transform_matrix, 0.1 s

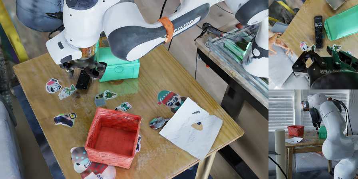R 770 -111 61, 2 -24 -97, -71 68 -19, 60. Camera 968 502 783, -33 -53 -78, -85 53 1
matrix: -0.706 -0.708 0.022 0.770 -0.691 0.681 -0.242 -0.111 0.156 -0.186 -0.970 0.061; gripper: 0.060

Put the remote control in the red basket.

matrix: -0.677 -0.735 0.037 0.770 -0.718 0.649 -0.252 -0.117 0.161 -0.197 -0.967 0.039; gripper: 0.059
